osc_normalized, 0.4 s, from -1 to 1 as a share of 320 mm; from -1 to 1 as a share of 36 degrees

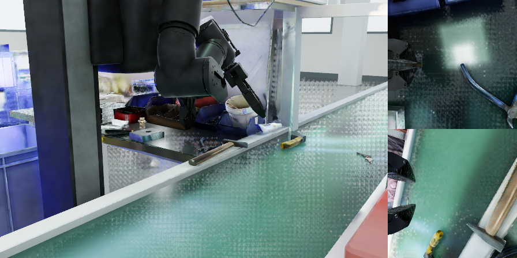R 270 -289 150, 32 -50 -81, 86 51 3, 38. L 375 78 35, 0 -1 -100, -98 18 0, 5. Camera -711 -795 364, 77 60 -24, 61 -79 0

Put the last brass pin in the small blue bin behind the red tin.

[0.000, 0.000, 0.000, 0.000, 0.000, 0.000, 0.16, 0.142, 0.396, 0.086, -0.034, -0.115, 0.406, 1.00]
